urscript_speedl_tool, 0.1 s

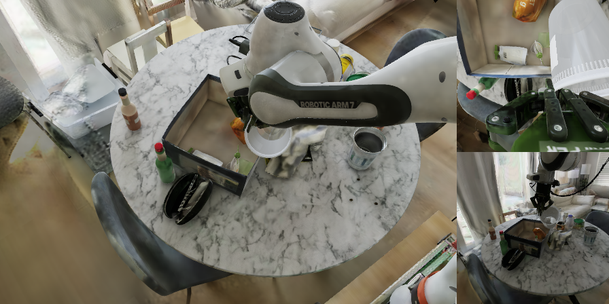R 48 721 547, -13 99 6, 88 14 -46, 7. Camera 1003, 0 84 55, 100 0 0

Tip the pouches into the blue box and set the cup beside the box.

speedl(in_tool([-0.063, 0.114, 0.013, -0.15, -0.53, 0.26]), a=5)
rq_move(255)
